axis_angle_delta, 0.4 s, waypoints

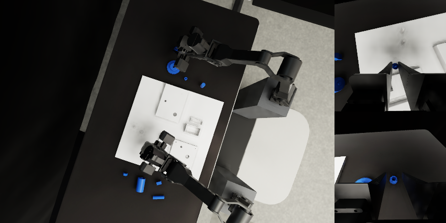R 500 -277 44, 74 -5 -67, -5 -100 1, 36. L 442 166 45, 51 -10 -85, -19 -98 0, 10. Camera 414 40 1196, 2 -4 -100, -93 -38 0

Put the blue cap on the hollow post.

right position: 0.0 0.0 0.0; rotation: -0.27 -0.15 -0.95 0.3; gripper: 3.5
left position: -0.3 -0.4 0.1; rotation: 0.50 -0.36 -0.79 0.2; gripper: 0.4
